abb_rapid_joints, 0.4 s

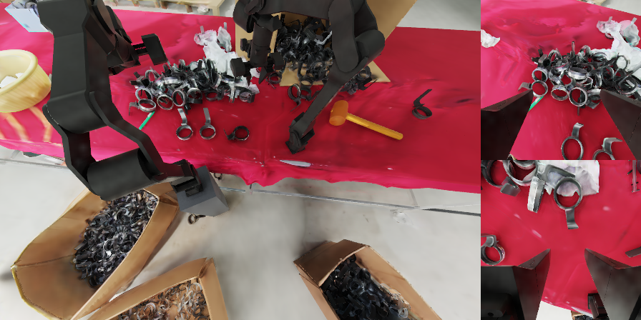R joints 19 87 78 -76 0 24, 262 -140 160, 9 3 -100, -10 -99 -4, 44. L joints 0 71 73 -44 1 1, 354 229 270, 75 -1 -66, -1 -100 0, 86. Camera -187 109 546, 37 -16 -92, -39 -92 0
T_ROB_R: MoveAbsJ [18.9,86.7,78.3,-76.4,-0.2,24.4], vmax, fine, tool0;
T_ROB_R: g_MoveTo 43.5;
T_ROB_L: MoveAbsJ [0.4,70.7,73.5,-44.4,0.9,0.7], vmax, fine, tool0;
T_ROB_L: g_MoveTo 86.0;

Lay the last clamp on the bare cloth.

T_ROB_R: MoveAbsJ [15.1,99.8,82.1,-74.0,0.6,14.8], vmax, fine, tool0;
T_ROB_R: g_MoveTo 49.7;
